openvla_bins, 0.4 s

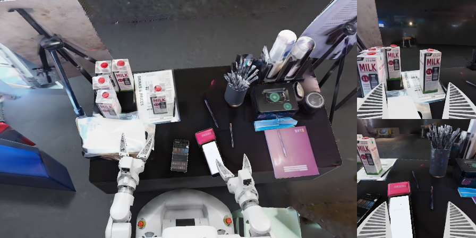R 227 174 1226, -14 -58 80, 99 -16 6, 113. L -179 77 1235, 10 -81 58, 99 9 -5, 118. Camera 1324, -1 -41 -91

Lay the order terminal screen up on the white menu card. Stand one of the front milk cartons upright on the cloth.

110 127 146 117 126 117 240 148 93 148 143 134 139 252
